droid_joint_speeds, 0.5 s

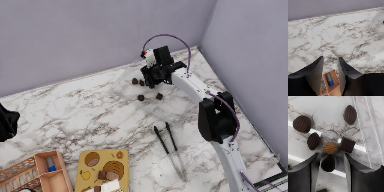R joints 6 150 131 -29 -12 -11, 628 -223 26, 62 26 -74, 35 -93 -3, 43. L joints -6 85 88 -29 5 2, 435 251 336, 89 -17 -42, -19 -98 1, 30. Camera 122 -9 765, 50 -18 -85, -33 -94 0

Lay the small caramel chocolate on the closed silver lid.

[0.01, 0.02, 0.01, 0.09, 0.00, 0.00, 0.49, 0.00, 0.00, 0.00, 0.00, 0.00, 0.00, 0.65]
